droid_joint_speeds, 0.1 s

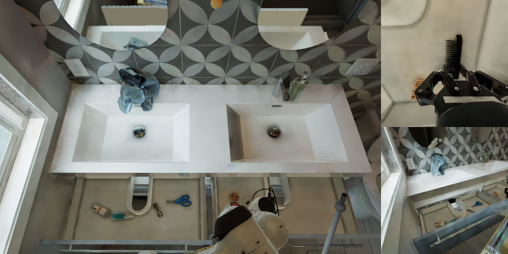R joints -80 46 6 -127 -26 170 -122, 164 -456 -250, -1 2 -100, -96 30 1, 44. Camera 86 -133 1098, 44 -11 -89, -25 -97 0

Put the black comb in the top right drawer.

[-0.04, 0.00, 0.03, 0.01, -0.10, -0.02, 0.07, 0.95]
